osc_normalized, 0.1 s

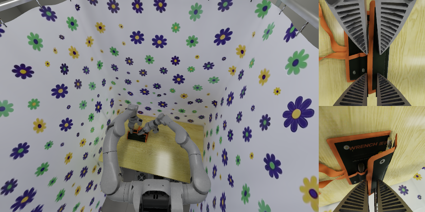R 542 211 70, -11 73 -67, -95 12 29, 20. L 555 285 70, -20 17 -97, -97 13 22, 20. Camera -62 -25 1293, 62 2 -79, 3 -100 -1

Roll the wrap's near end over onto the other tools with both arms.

[0.008, -0.002, -0.009, -0.006, 0.004, 0.001, 0.74, 0.006, 0.001, -0.010, -0.009, 0.000, -0.001, 0.75]
